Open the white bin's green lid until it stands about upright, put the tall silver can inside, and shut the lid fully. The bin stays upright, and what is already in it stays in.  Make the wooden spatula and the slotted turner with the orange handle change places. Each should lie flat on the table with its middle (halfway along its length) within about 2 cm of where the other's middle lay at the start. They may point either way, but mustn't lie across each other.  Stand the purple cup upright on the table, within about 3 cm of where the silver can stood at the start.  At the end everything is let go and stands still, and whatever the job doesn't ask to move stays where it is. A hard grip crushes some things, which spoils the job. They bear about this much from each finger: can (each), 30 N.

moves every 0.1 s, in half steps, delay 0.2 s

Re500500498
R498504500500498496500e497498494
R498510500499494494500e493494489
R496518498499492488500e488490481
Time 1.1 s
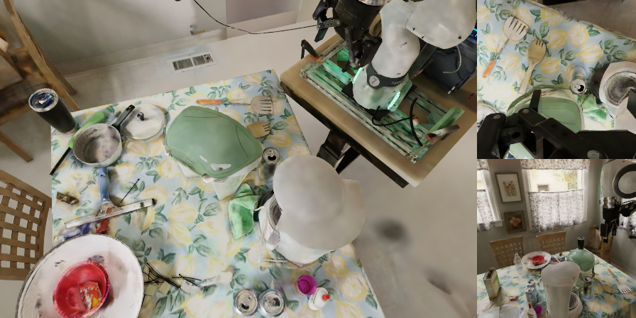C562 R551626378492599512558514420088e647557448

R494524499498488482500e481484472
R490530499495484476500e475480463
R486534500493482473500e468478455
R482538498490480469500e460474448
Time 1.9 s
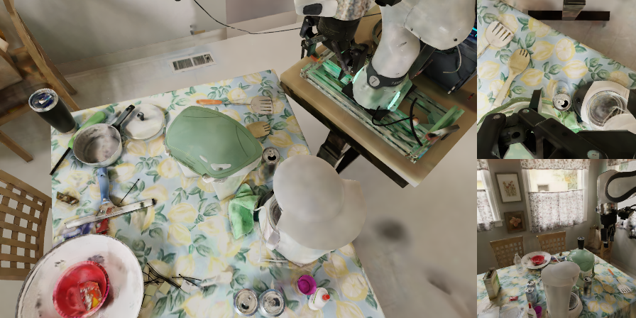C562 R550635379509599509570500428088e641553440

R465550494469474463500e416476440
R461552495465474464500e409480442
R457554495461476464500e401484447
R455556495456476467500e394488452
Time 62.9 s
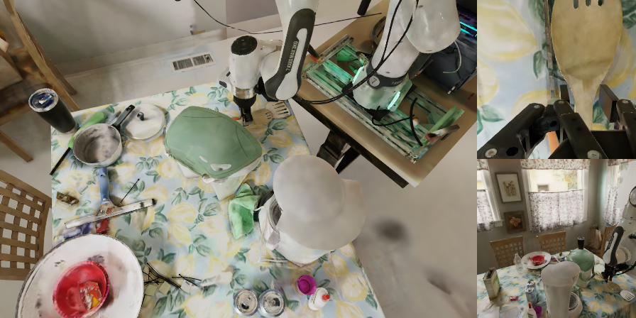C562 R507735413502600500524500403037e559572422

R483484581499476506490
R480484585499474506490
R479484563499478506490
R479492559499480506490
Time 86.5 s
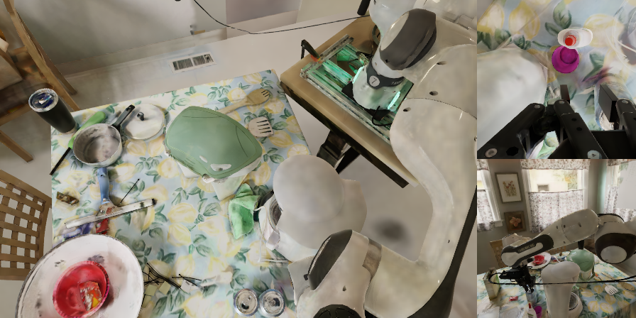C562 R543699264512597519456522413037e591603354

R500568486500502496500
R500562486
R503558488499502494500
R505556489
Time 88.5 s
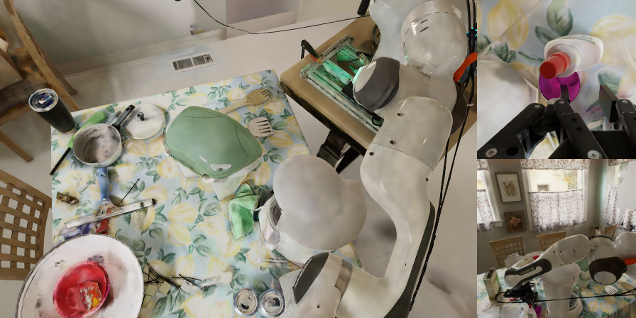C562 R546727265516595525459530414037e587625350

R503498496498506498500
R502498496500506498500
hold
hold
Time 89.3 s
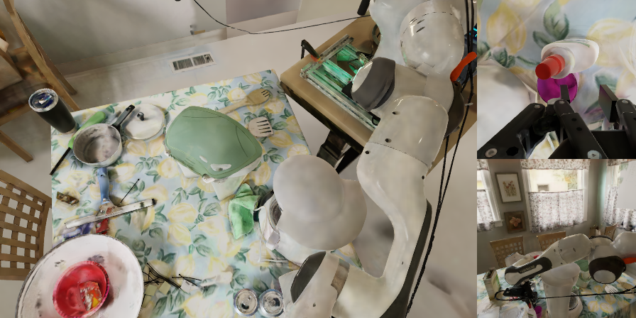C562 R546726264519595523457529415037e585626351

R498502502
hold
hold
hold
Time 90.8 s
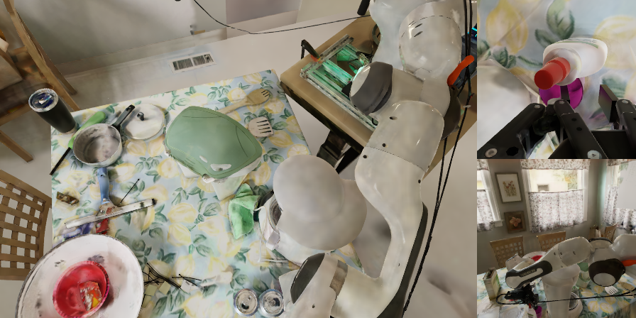C562 R547731266519595526457532415037e585629351

R493518493
R491518491494500503500
R491520491494500503500
R491516491494500503500
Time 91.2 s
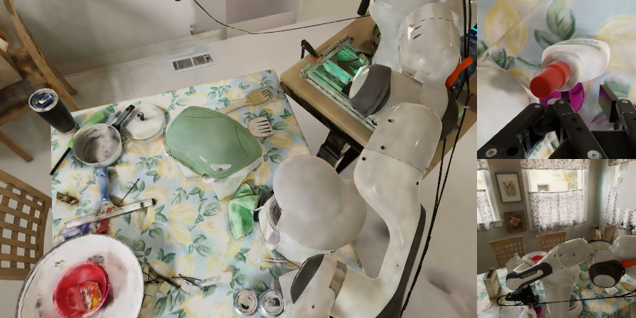C562 R547732267519595527457532415037e586630351

R493512491
R493508491
R493506491
R493504491
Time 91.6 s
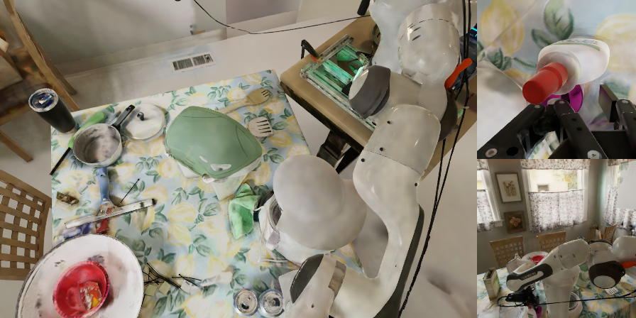C562 R547734267518595526457532415037e586631351

R493504491
R495504495
R498504498
R498504500
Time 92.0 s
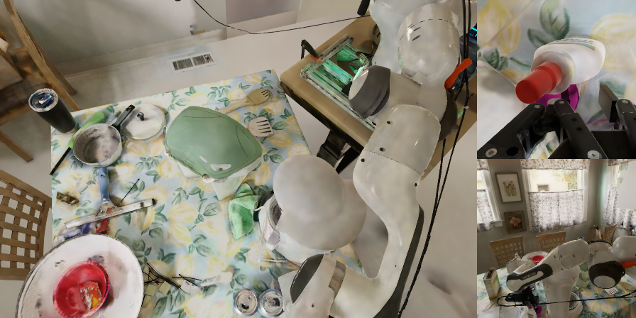C562 R546734266517595525457530415037e586631351

R500502504
hold
hold
hold
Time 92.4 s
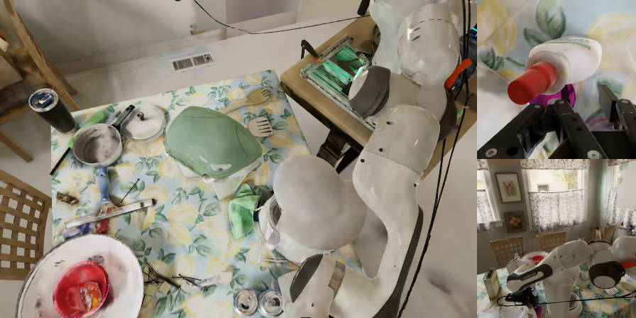C562 R546735265517596524457529415037e586631351

R502496502
R502494500
R502494500
R502494500
R502494500500500498463
R502496502500500498463
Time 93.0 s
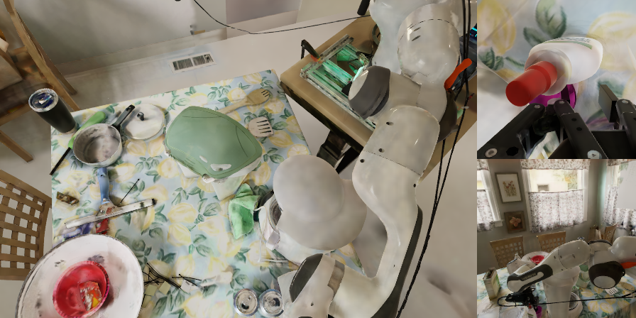C562 R546736266517596524457529415037e586631351

R500496502500500498465
R500498502500500498476
R500498502500500498486
R502500502500500500495
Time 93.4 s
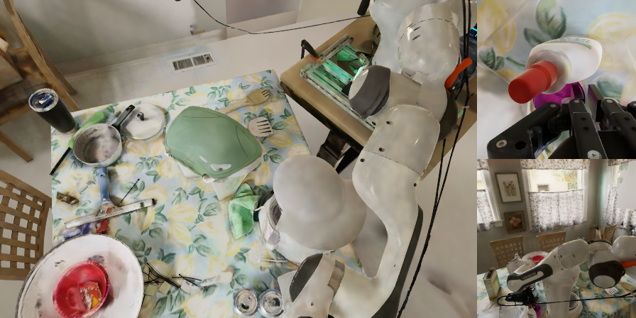C562 R546735266517596524457529415009e585631351

R498478498500500500495
R493452495500500500495
R487422491498500500495
R481400492496500502495
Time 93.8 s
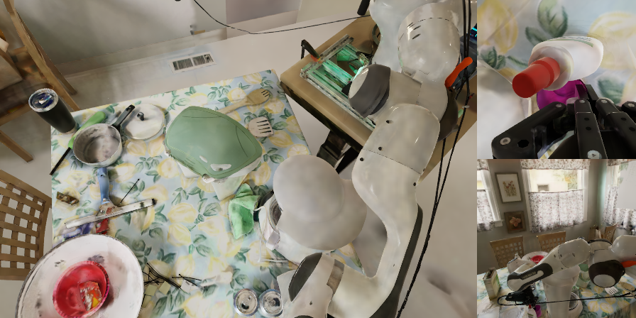C562 R545734266518596524457529415005e585629351

R479376496495500505495
R478360501495500507495
R484350504495500509495
R491346505495500511495
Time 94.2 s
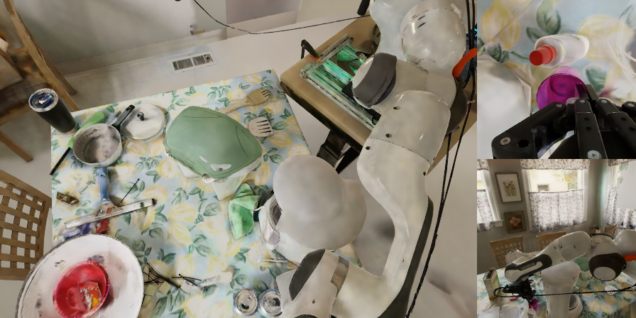C562 R543720262517597519456525413005e585621351

R497346506495498511495
R501350508497498512495
R503352508497500512495
R505354507497500512495
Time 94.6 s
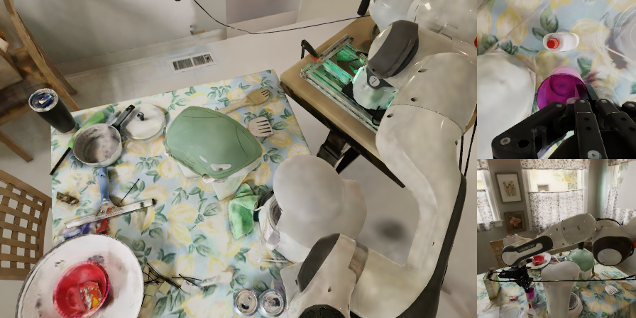C562 R541700260514598514456519412005e587607354

R506354503495502513495
R508354501495502513495
R510354499495504513495
R510354497493506513495
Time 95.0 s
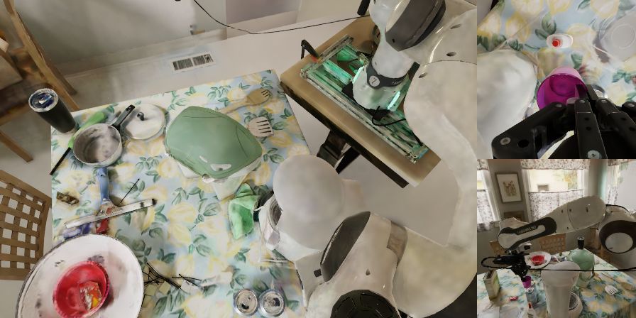C562 R543675258510599508457512410005e591593358

R504398500497506510495
R498442504501506510495
R493482505505508507495
R491504505505508507495
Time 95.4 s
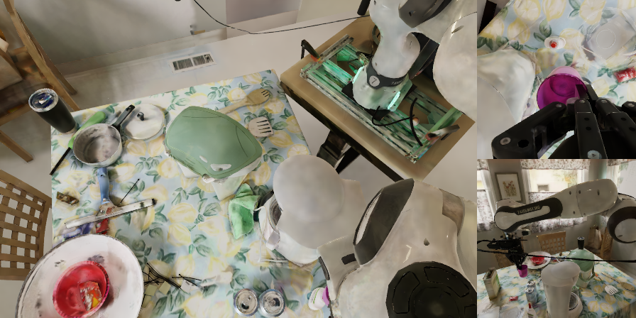C562 R545655257507600503458506410005e594585362

R490508503505508507495
R490504501505506507495
R492500497503506506495
R493500495
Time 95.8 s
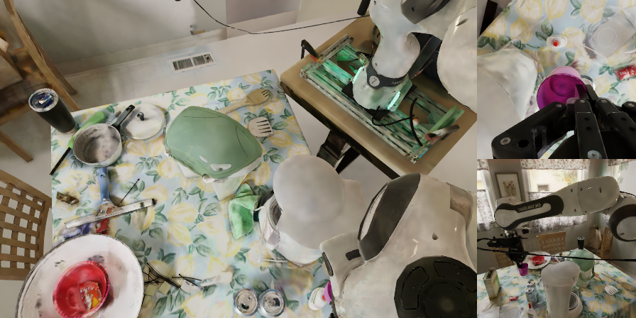C562 R545654258506600504456506410005e595584362

R495500495
R495500495
R495500495
R497498494
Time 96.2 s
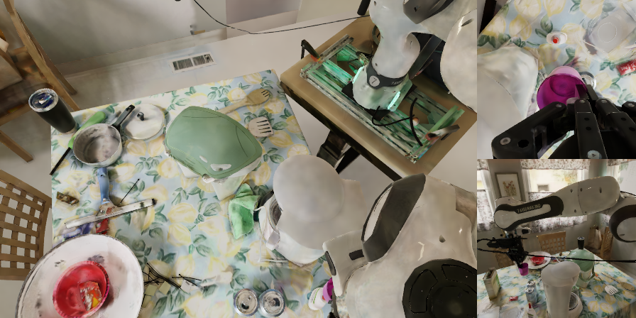C562 R545654258504600505454506411005e595584362

R498498496
hold
hold
hold
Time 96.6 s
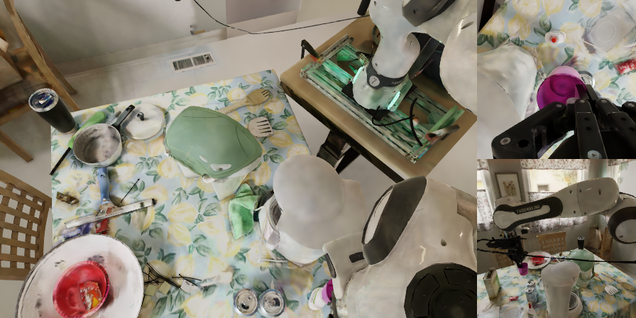C562 R544654257504600505454506411005e595585361

hold
hold
hold
hold
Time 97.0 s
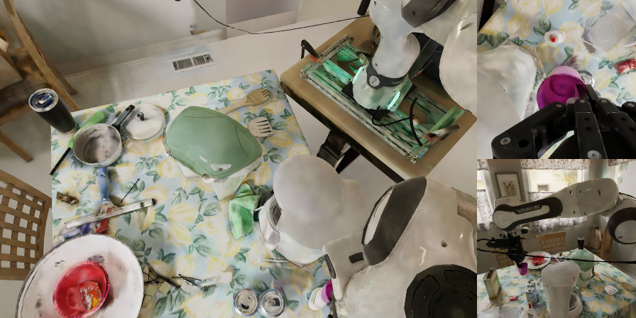C562 R544654257503600505454506411005e595585361

R504500500
R504500500
R502498502500498500495e500496502
R491492513500494500495e499486510
R477484529498488500495e496472521
R462472551498482498495e494454537
R449460575498474498495e494434555
R441450600496468498495e497412575
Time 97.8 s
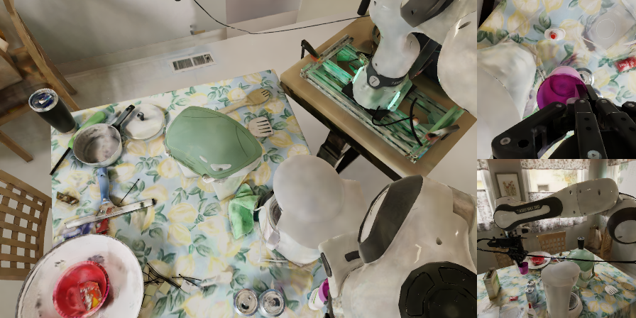C562 R542653258503600505456506411005e594585362

R444446622496462497495e501396597
R452444641494456497495e510384614
R462448656494450497495e518378631
R474454670492444499495e528376648
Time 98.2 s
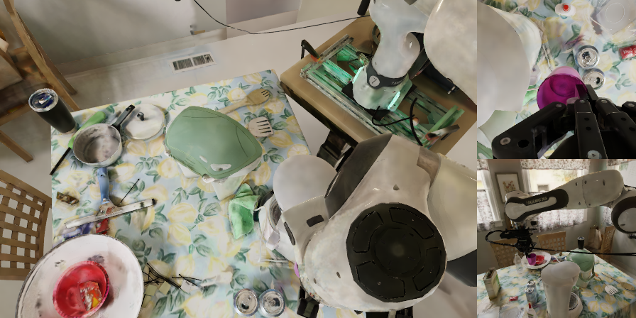C562 R530647270502600506468506405005e592578369

R489464681492438499495e537380661
R505472691492434501495e549388671
R520482697492430501495e560398680
R534492697492428503495e570410685
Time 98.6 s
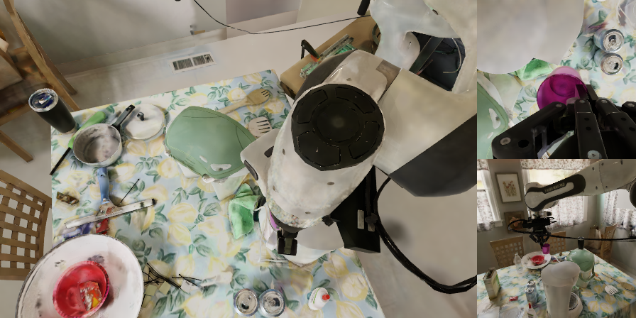C562 R521639292502600505492505400005e592564384

R548502696493426505495e581424686
R557512691495426507495e590440683
R566520681495426509495e598456676
R571530669495426511495e601470669
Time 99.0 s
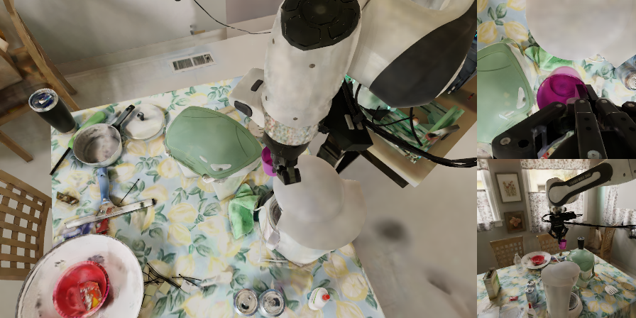C562 R520636319501600505525504403005e598553405

R571536657495430511495e602484659
R569540643495434511495e600494645
R567542625495440511495e596504630
R561540606495446511495e590510612
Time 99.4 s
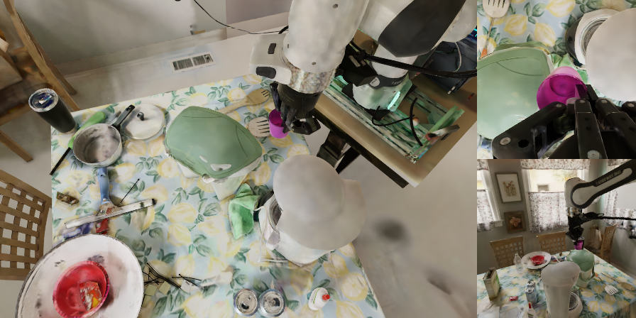C562 R526638340498600506552506415005e608549422

R553536586495454511495e580514595
R542530567495462511495e568514577
R530524547495472509495e551514558
R519516528495480509495e537510542
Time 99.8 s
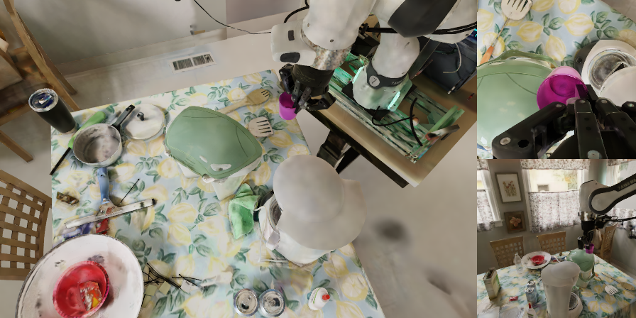C562 R534642356495600505572507431005e618549436

R510510515495486509495
R505508507495490507495
R502506504495492507495
R502506504497492506495
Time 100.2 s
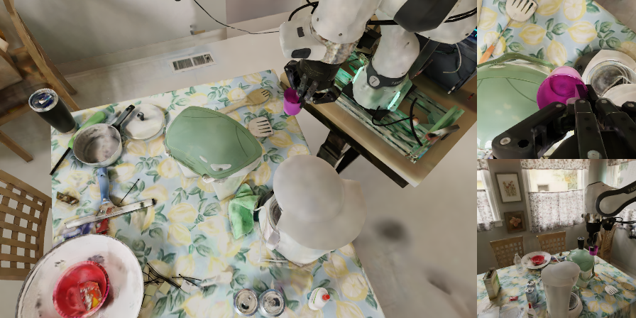C562 R537644361493600505578508438005e623550442

R500506504497492506495
R503506506497494504495
R503504506
R502500504
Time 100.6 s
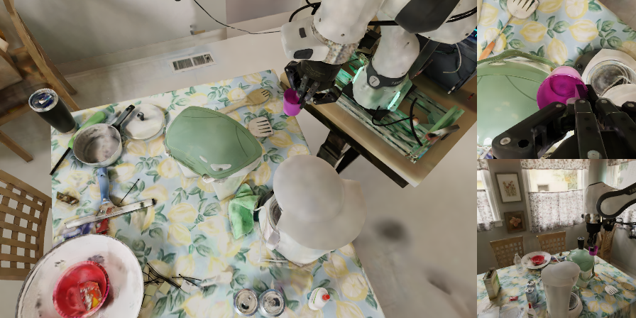C562 R537645361491600504579509439005e624550443

hold
hold
hold
hold
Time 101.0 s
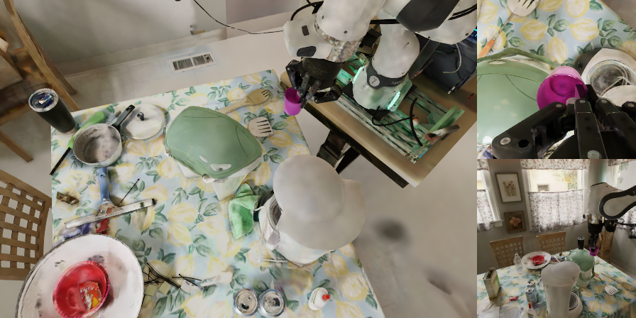C562 R538645362490599502580509440005e625551444

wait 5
R496532497
R494562497
R496562497
R494578499
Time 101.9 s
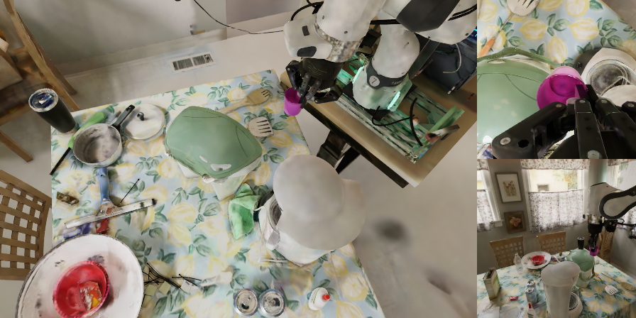C562 R537646362490599502580509441005e625550444

R494584499
R492592499
R492600501
R492602501
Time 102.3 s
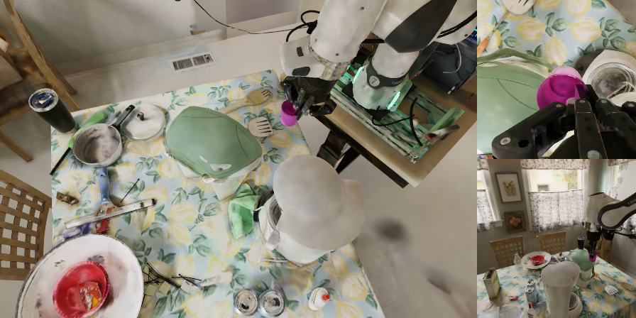C562 R537657361490599502580509441005e621549439

R492602501
R492602499
R492602499
R490602499500506500495
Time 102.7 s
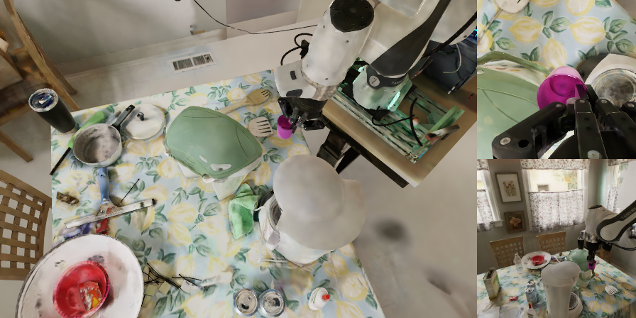C562 R536672360490600502581509442005e615548432

R490604499500506500495
R490604499500506500495
R490604499502506500495
R488604499502506502495
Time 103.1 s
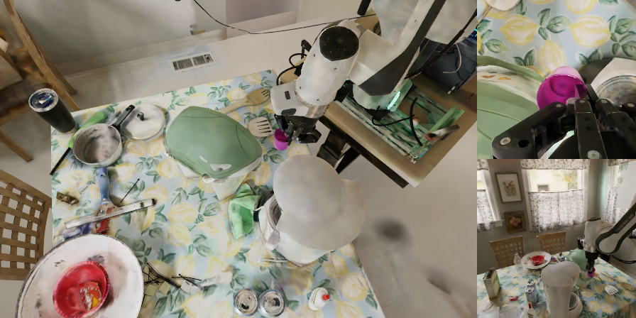C562 R536686360491600502581509442005e607549423

R488604499502506502495
R488596499502506502495
R486596500502506500495
R482598498500506500495
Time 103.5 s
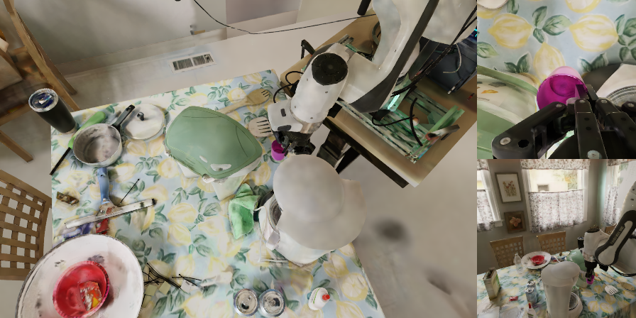C562 R536701359490600502581509442005e598552412

R480572498500506502495
R481574496502506502495
R483572496502506502495
R483558494502506502495
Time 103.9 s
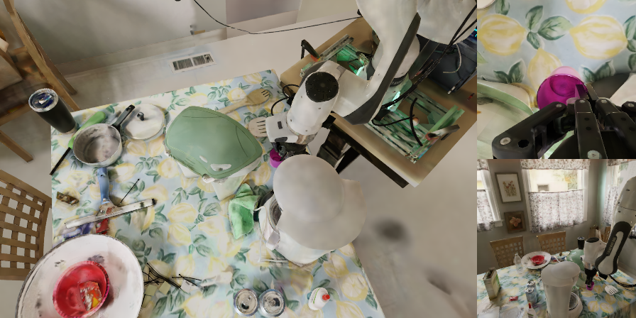C562 R536714360491600502581509442005e590557402

R483556496
R483552496
R485540496
R487536495
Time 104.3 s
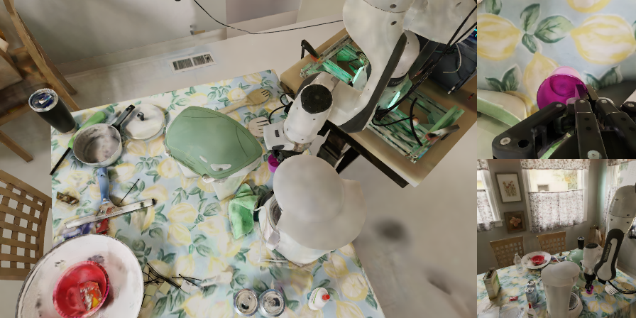C562 R535722360491600502581509442005e585561395

R487532495
R488526497
R490524497
R490522497
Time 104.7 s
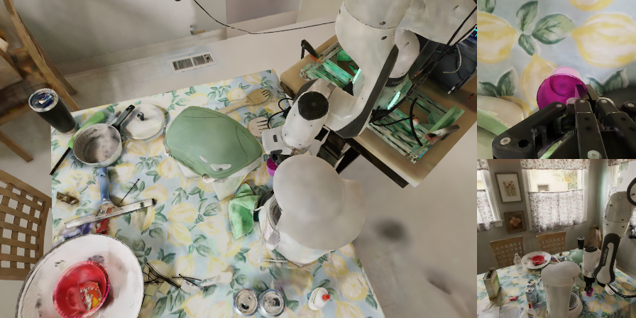C562 R534728359491600502581509442005e581565391

R490522497
R490518497
R492518497
R492518497
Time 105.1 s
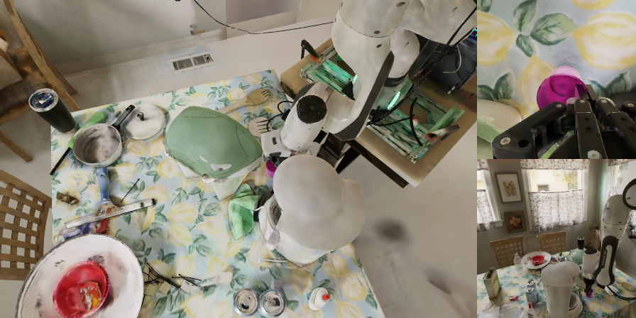C562 R534731359491600503581509442005e579568389

R492514497
R492508497
R492504497
R492502497
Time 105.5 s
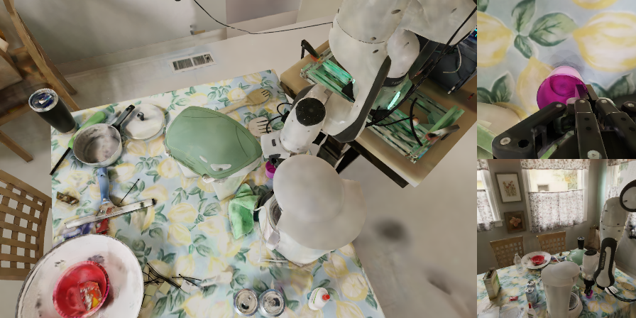C562 R534733359491600503581509442005e578569387

R494502497
R494502499
R494502499
R496500500
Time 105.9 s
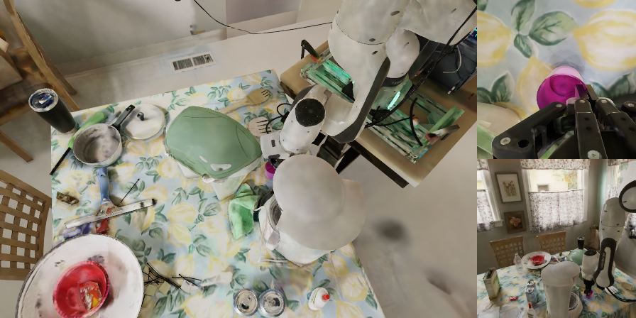C562 R534733359491600503580509441005e578570387

R496500502
hold
hold
hold
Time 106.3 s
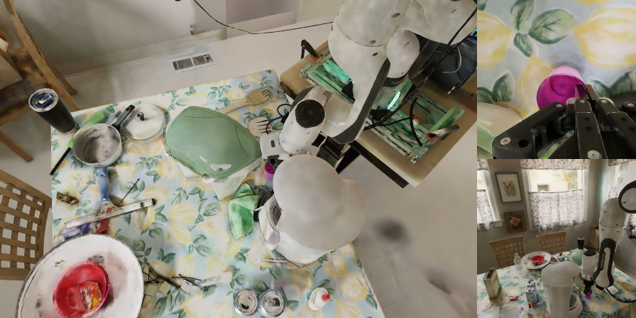C562 R533733359490599503579510440005e578570386

hold
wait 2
R500500500500500500521
R500502500500500500521
R500502500500500500521
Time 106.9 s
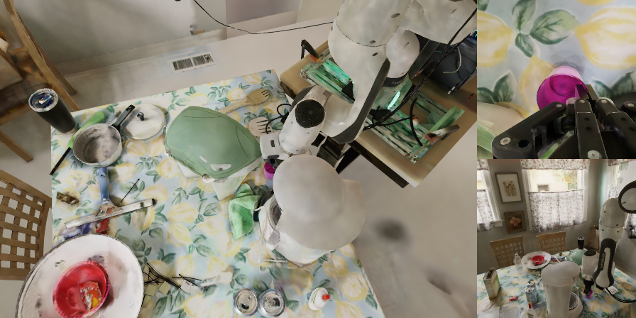C562 R533733359490599503579510440005e578570386

R500502500500500500511
R502476500
R502450500
R508418503500500500507
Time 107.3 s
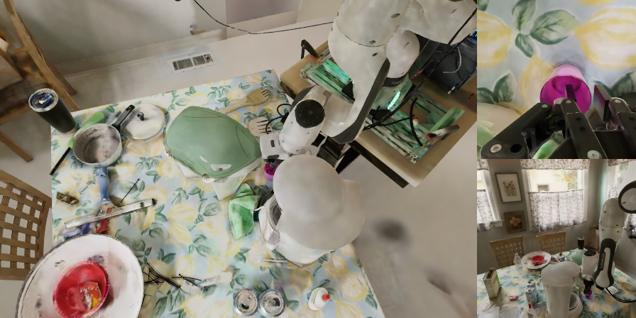C562 R533733359490599503580510440026e578570386

R515392510500500498507
R531364524500500498524
R545348537500500498519
R554336548500498498534
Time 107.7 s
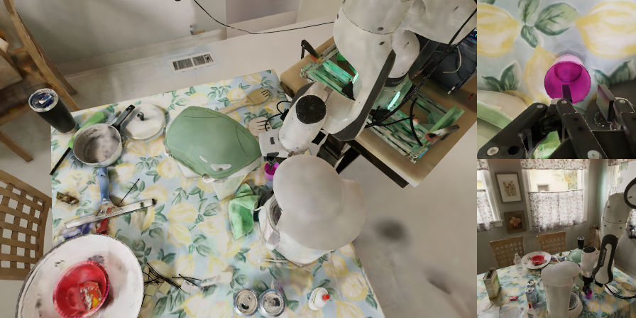C562 R532726358489599503579510440034e582565391

R551374540500500496524
R553374542500500496515
R556374544500498496524
R556362546500498498519
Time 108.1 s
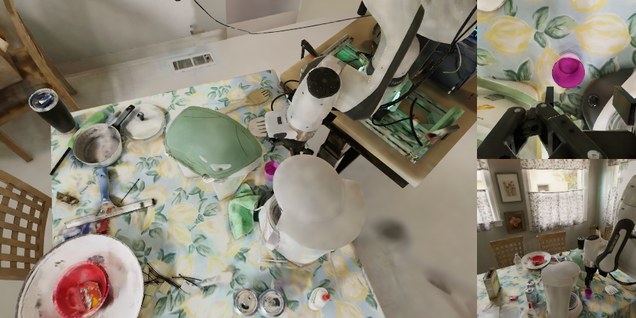C562 R535707361489599503579511440067e594554407

R547390537498498498516
R538424528498498498506
R531462521
R524486517
